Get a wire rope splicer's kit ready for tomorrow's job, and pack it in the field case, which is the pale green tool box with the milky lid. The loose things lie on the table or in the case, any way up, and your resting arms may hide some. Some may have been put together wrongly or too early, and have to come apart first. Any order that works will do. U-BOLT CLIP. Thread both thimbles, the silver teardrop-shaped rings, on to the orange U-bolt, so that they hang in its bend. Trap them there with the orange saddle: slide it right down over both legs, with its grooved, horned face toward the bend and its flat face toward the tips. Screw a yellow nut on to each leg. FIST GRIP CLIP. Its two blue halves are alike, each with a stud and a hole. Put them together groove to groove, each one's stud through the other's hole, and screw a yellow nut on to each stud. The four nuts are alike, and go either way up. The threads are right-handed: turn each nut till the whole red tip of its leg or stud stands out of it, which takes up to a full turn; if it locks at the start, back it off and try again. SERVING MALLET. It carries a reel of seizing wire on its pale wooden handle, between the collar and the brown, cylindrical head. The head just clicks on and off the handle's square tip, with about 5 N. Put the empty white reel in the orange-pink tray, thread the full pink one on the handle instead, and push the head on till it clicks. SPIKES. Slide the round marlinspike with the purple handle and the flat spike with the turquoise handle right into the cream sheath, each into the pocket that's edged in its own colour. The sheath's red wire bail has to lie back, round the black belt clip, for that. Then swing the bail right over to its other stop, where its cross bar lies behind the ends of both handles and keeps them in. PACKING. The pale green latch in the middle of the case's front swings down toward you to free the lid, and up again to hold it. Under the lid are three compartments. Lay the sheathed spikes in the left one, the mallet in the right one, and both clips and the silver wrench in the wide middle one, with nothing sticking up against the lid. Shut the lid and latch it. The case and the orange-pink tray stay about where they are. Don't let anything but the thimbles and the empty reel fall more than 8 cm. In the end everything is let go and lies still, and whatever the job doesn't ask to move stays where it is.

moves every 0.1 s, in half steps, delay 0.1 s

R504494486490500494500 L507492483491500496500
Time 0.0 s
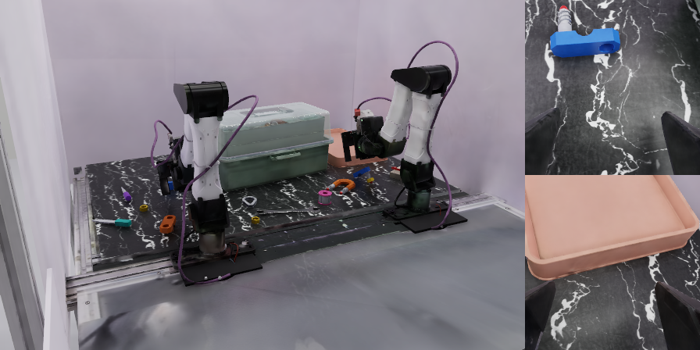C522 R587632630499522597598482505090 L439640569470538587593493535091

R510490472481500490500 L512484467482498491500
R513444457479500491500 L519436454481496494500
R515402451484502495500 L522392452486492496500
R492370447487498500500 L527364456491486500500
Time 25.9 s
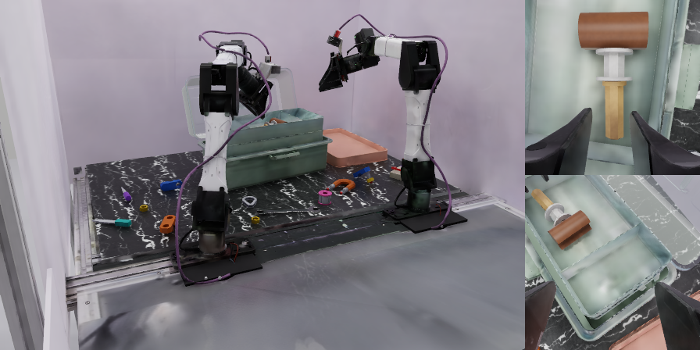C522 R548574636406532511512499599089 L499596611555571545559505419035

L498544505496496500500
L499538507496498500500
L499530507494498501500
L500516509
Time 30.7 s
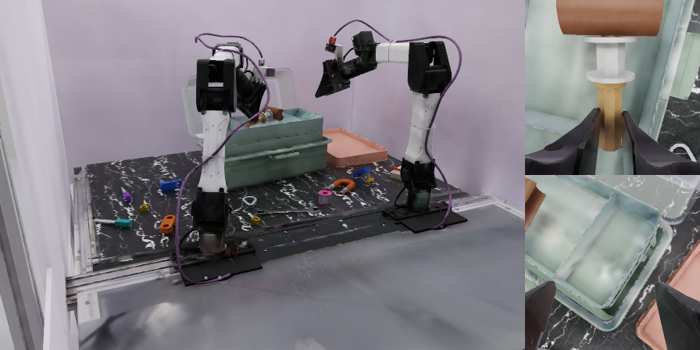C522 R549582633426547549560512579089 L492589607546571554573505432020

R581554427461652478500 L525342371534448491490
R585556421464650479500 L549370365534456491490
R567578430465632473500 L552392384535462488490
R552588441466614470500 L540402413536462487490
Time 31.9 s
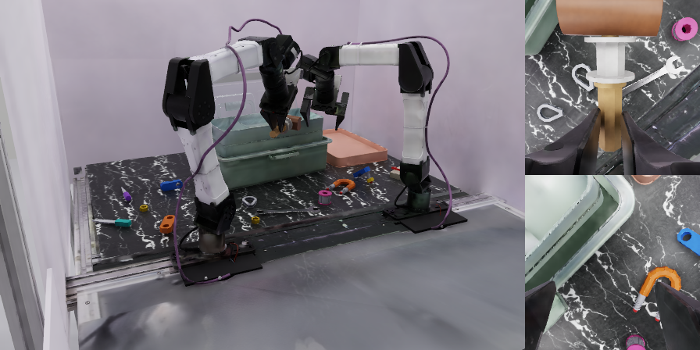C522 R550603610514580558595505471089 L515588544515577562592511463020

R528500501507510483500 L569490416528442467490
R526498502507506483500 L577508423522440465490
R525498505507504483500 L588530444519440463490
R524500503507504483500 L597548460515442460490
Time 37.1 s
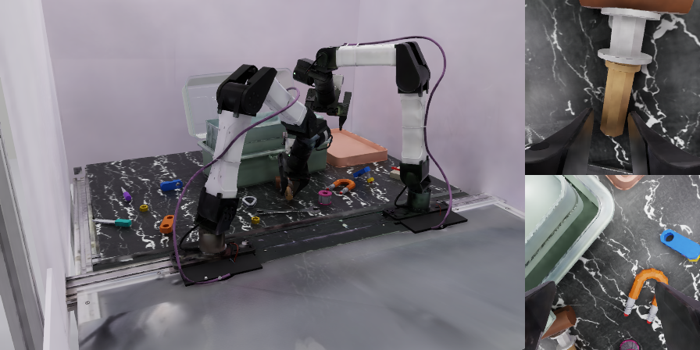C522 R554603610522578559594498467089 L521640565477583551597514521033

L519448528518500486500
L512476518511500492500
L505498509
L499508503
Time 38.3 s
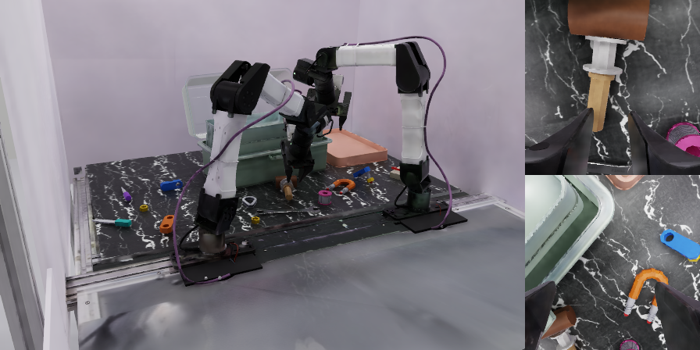C522 R554603610522578559594498467089 L524633569483580558597505522033

L496504500
L497504499
L497504499
L497504499
L497504499
L498504501
L498504501
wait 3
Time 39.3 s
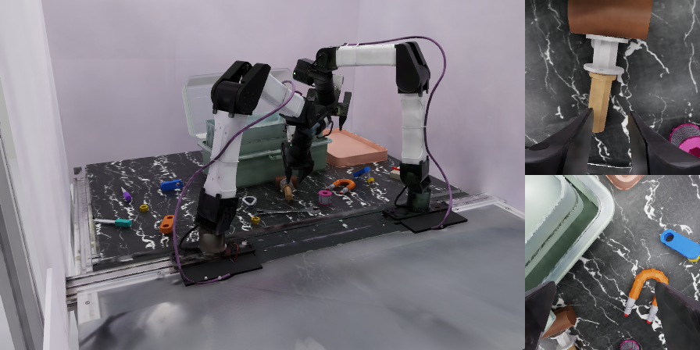C522 R554603610522578559594498467089 L523634569482580557597506522033

hold
L473490483496496505500
L446482463490494510500
L419456450490488510500
L405422444492486506500
R511498483500498500500 L403386454502482499500
R521494464500494500500 L405370462505480497500
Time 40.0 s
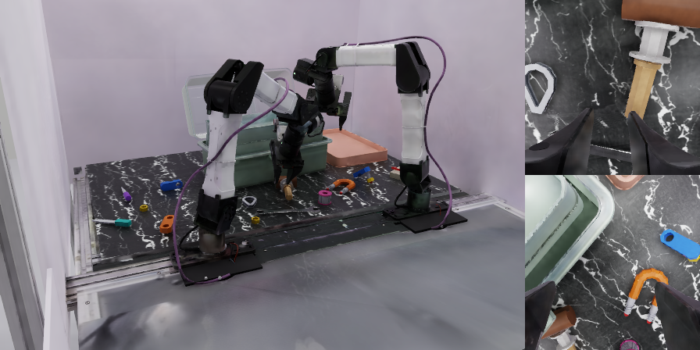C522 R554603610522578559594498467089 L511627563475582552595512527033

R529496444500490500492 L408384467504478498500
R532494424500486500492 L415400473500478500500
R527492415501482502488 L426410485500480500500
R526496413501482502494 L432414491500480500500
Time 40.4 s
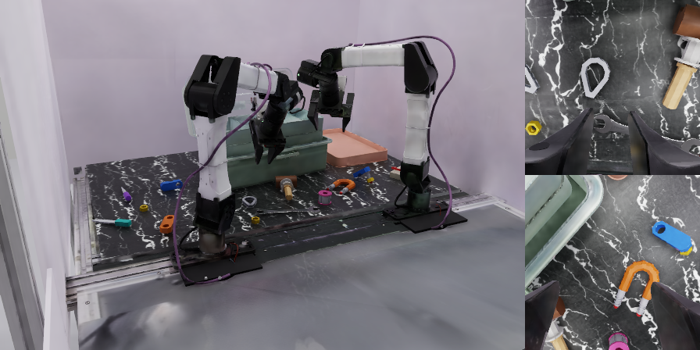C522 R556602602518578561596499473081 L497613561469581550592511539033

R518510418500482500491 L445432511500480500500
R509518423500482500494 L457448530498482501500
R501524429501482502491 L466458543498482501500
R497526431501482502494 L470466550498484501500
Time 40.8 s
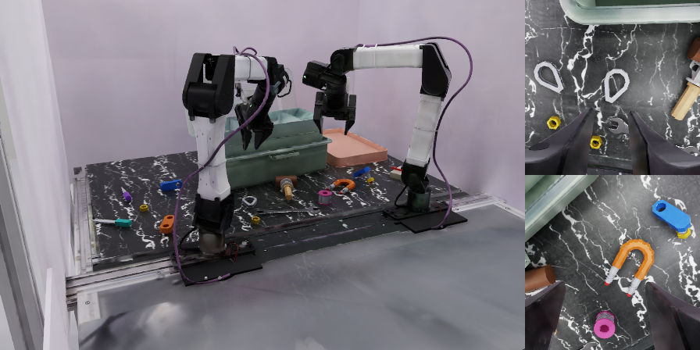C522 R556604590510578562599500485070 L489604566464581547587510549033

R481536435503482501490 L474470553500484500500
R465542439502480499493 L476468553502486499500
R446550440502478499489 L483470557504488498500
R436556443503478501493 L487478557504490498500
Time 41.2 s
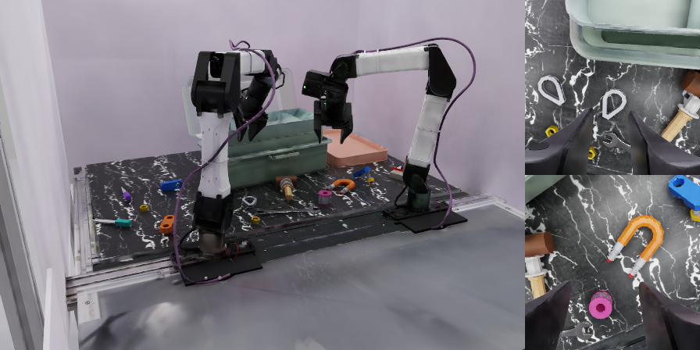C522 R551608580501578562600500498059 L485601576460580544582510556033

R415560443504480503489 L491484543502492499500
R401558442505480504493 L494486531502494499500
R391564440504480503491 L497484515
R384566439505480504500 L500484504
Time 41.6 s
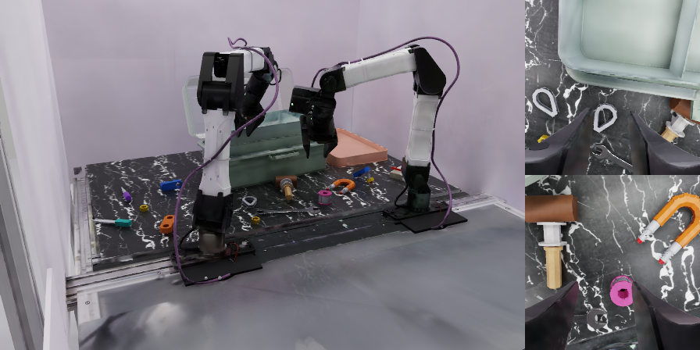C522 R537618569495579561599497511047 L484601582459580543580510559033

R404562456506486506500 L500486500
R429562472505490504500 L502486499
R460546494505496504500 L503486501
R478528505506500506500 L503486501
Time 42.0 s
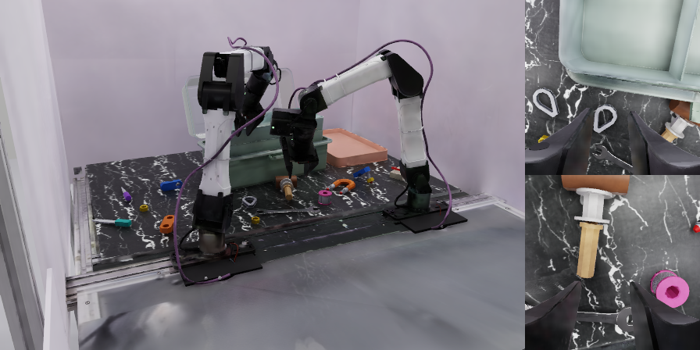C522 R525629563491579560598497519044 L484600582458581542580510559033

R489512506505500504500 L501488502
R501508506505500502500 L501494502
R507508505506500499500
R510508506505500497500
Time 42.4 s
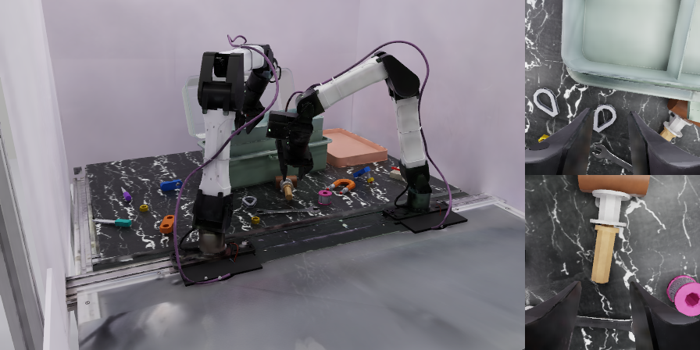C522 R522630563488579560598501519044 L484599582459580543580509559033

R513510507506500494500
R514510506506500494500
R514510506506500494500
R514508504504500495500
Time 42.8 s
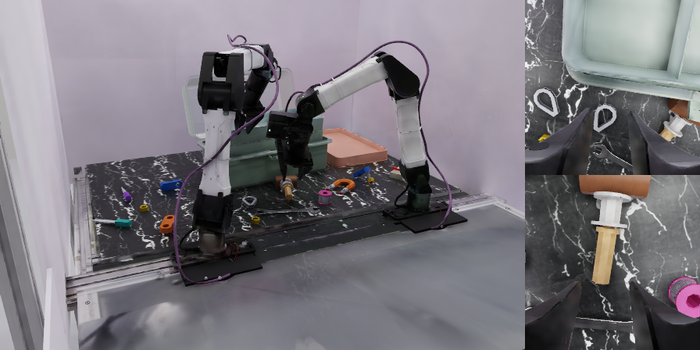C522 R523631564489578561598500518044 L484599582459580543580509559033

R505504502
hold
hold
hold
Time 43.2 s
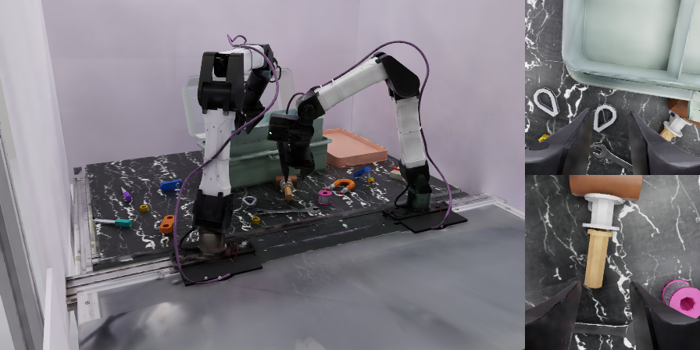C522 R524631564490577563598498518044 L484599582459580543580509559033

hold
R487506505498512505500
R474514514498522510500
R463530520499528512500
R453534527500528513500
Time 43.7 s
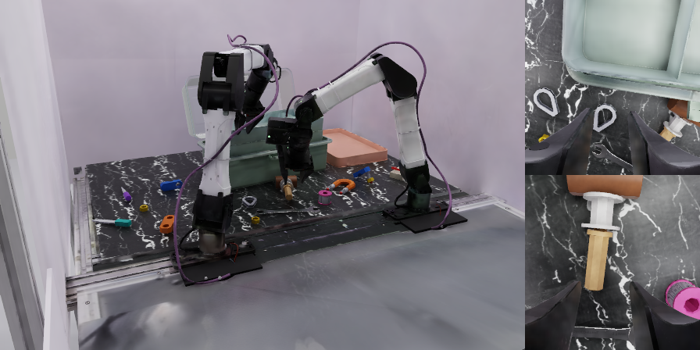C522 R522635564493577563599498514044 L484599582459580543580509559033

R469538528500520509500
R485542531500512504500
R494530528500508504500
R501524524499506503500
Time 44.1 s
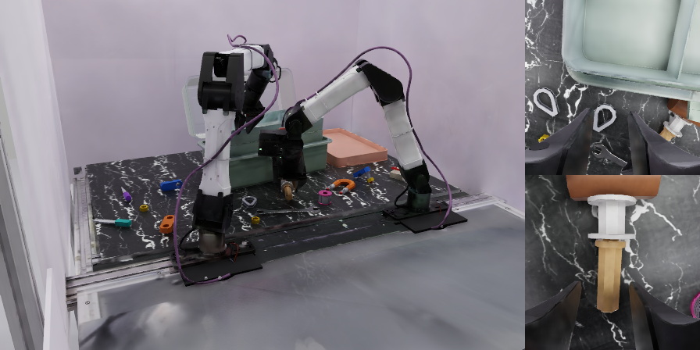C522 R519642567496577563600499507044 L484599582459580543580509559033

R506516515
R507510512
R506506511
R506504511
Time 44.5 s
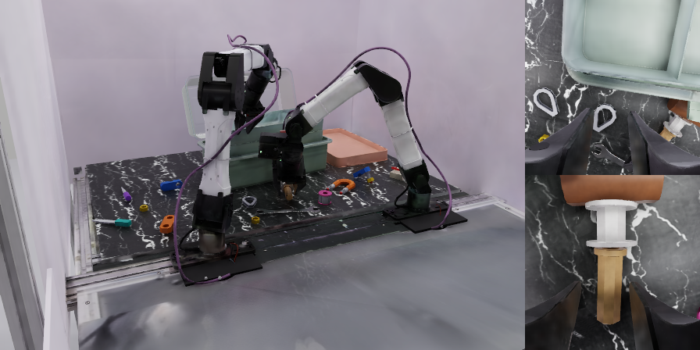C522 R520644567496577563600500507044 L484599582459580543580509559033

R506502511
R506502511
R506502511
R505502509
R504500507498502496460
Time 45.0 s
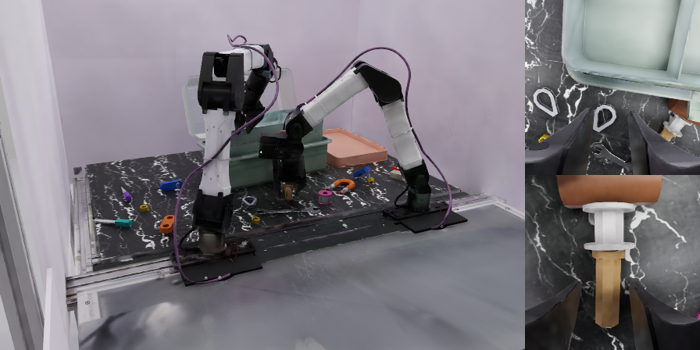C522 R520644568497577563600500506044 L484599582459580543580509559033

R503500501498500496460
R502500499498500496469
R499500498497498499481
R499500498497498499481
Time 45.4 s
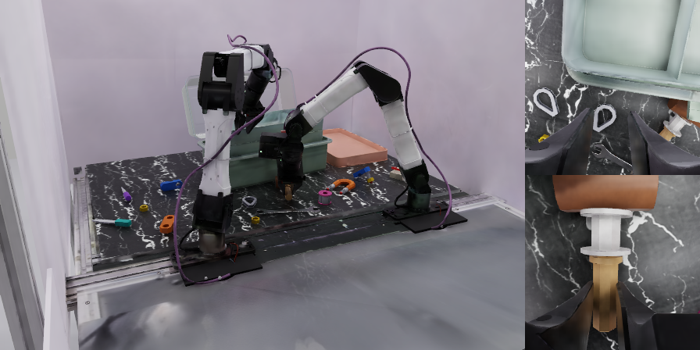C522 R520644569497577563600500505020 L484599582459580543580509559033

R499500498497500499481
hold
hold
hold
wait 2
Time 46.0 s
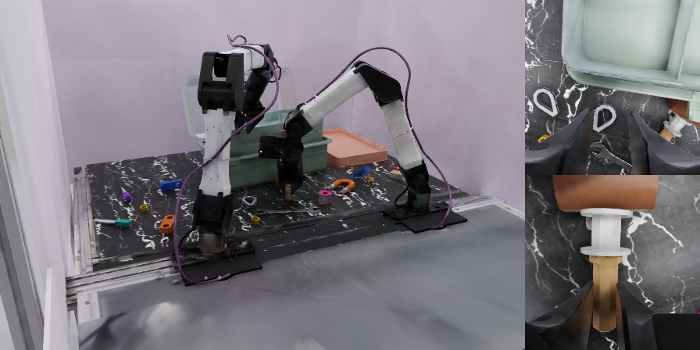C522 R520644569497577563600499506020 L484599582459580543580509559033

hold
hold
hold
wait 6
R500464482502498504490 L523494479491510482512
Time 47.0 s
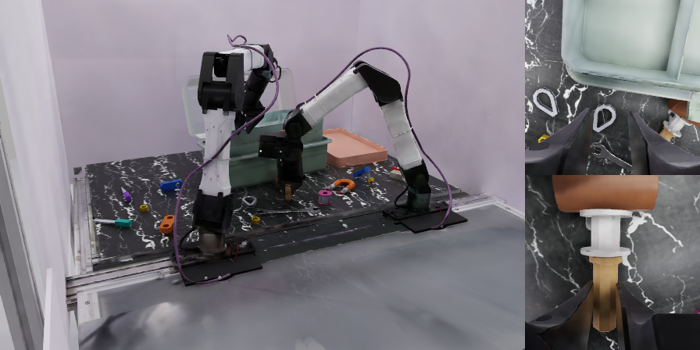C522 R520644569498578563600499505020 L484599582459580543580509560033

R502428465503498505490 L546488459484520466512
R517408446510496506490 L567480442476528451527
R527392431521494509490 L575474428473534444519
R539402420546476501490 L574470427472534443530
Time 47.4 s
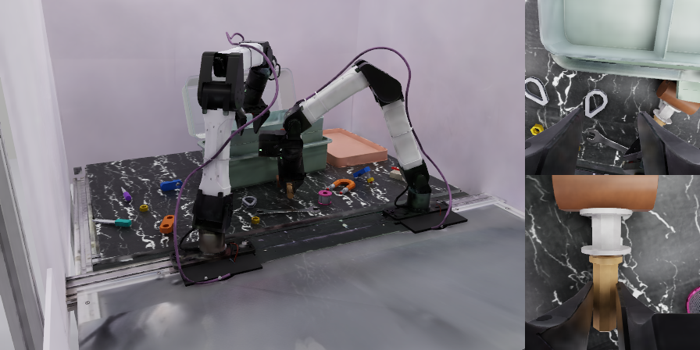C522 R522639562498579562600496507020 L490598579475588539585500553062

R546418424572458491490 L571468428473532444518
R508402460593446487490 L568470432473530444523
R473380496604440488490 L570474436474530446511
R450386538596454492490 L565490443475528452508
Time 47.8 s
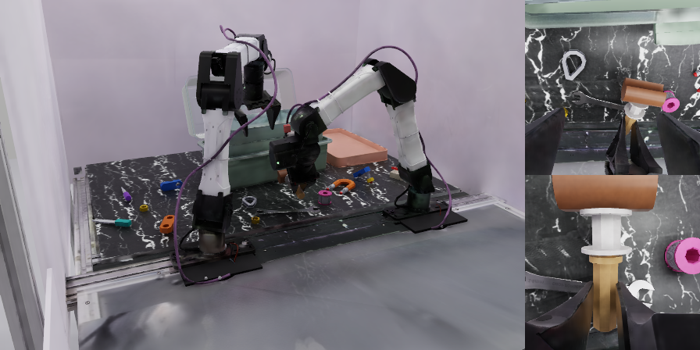C522 R525630546484560579594485530020 L498596573500595531588485545090

R435394557582466497490 L560506450477524458500
R447414549564476500490 L544516463481518469500
R457434539549482503490 L530524471485512481500
R470448529537490505490 L519516481491508487500
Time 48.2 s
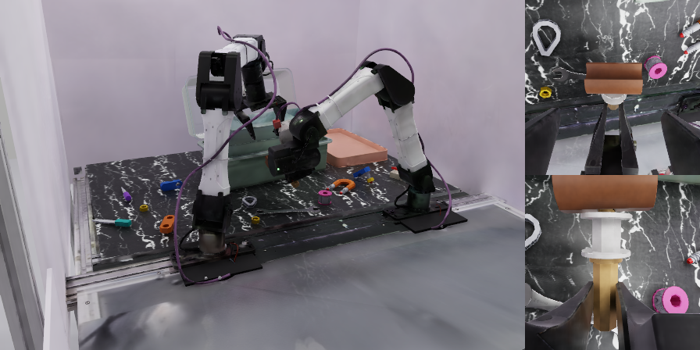C522 R519622551474539588588472538020 L504597569515596522588477541090

R480456522529494507490 L513508486495508491500
R490462519524496507490 L511504487497508490500
R491466518522498507490 L511502487497506490500
R493468517520498508490 L510502485495506491500
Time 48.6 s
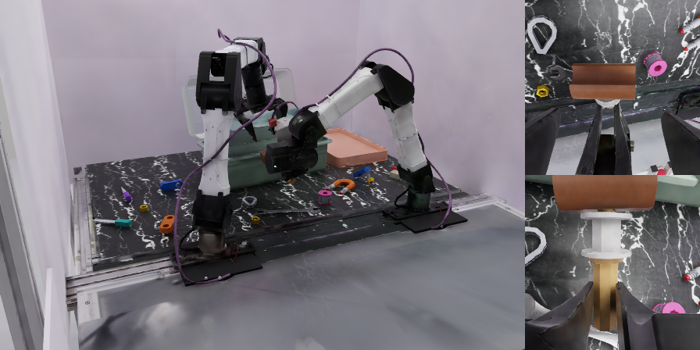C522 R517620552471535589587470540020 L504598569516596522588476540090

R495468516518500509490 L510500485496506493500
R497472515518500509490 L507500487497506495500
R500474513514500506490 L503498489498504496500
R501480511512500505490 L502496492
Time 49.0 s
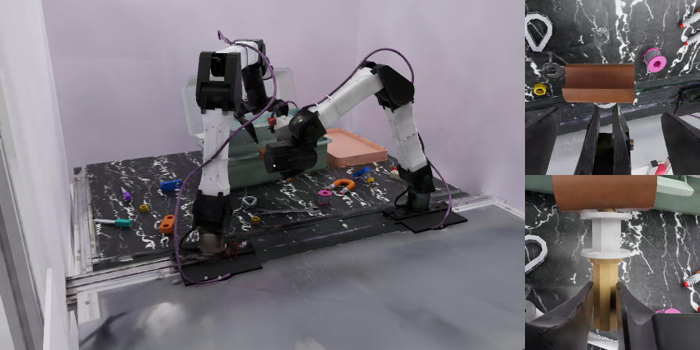C522 R516618553471530591587470538020 L505599568519596519589475539090

R501486506506500503490 L500492496
R500488504 L498492496
R501492502 L498494496
R500494500 L498494496
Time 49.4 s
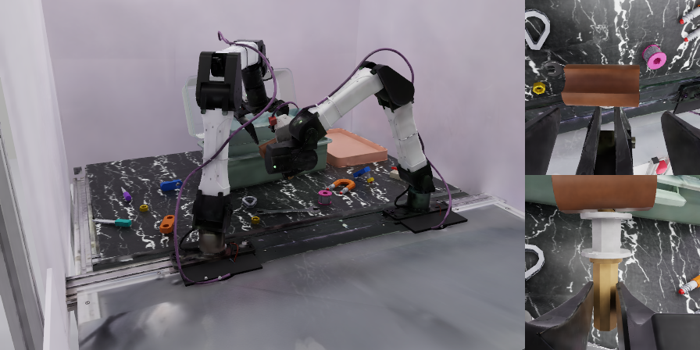C522 R516617554470526592588469537020 L506599568520596519589474538090

R502494499 L499496498
R501494497
R501496497
hold
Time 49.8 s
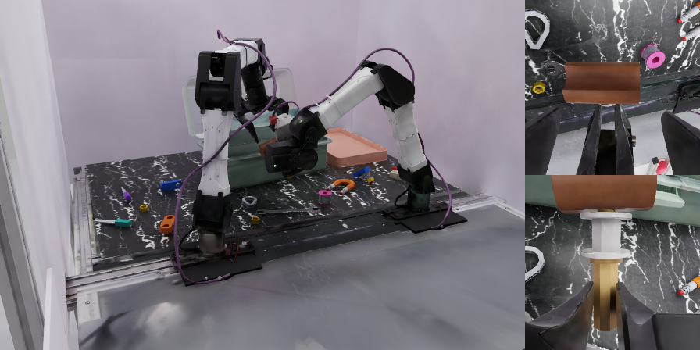C522 R516617554470526592588470537020 L506598567520596520589474538090

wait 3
L492506506504496498500
L488508511506494494500
L487512509506494494500
L491510509506494494500
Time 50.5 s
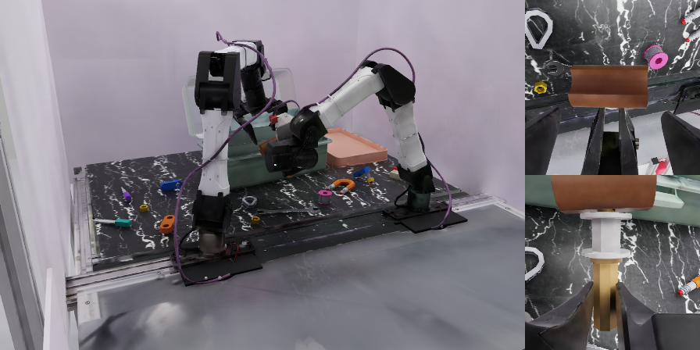C522 R516616554470526592588470537020 L504600567519596520588474540090

L506506506504500495500
L515508503503504496500
L515504503
L515504503
